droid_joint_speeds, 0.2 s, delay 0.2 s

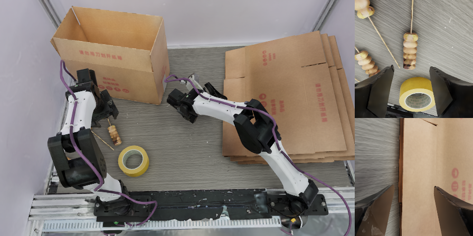R joints 49 141 113 -58 66 27, 404 -60 73, 71 -57 -42, -5 -63 78, 63. L joints 14 91 68 -49 -4 -17, 306 384 114, 28 14 -95, 51 -86 2, 56. Camera -148 64 963, 47 4 -88, 0 -100 -5

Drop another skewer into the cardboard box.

[0.00, 0.00, 0.00, 0.00, 0.00, 0.00, 0.25, -0.01, 0.02, -0.06, 0.04, -0.01, 0.06, 0.34]
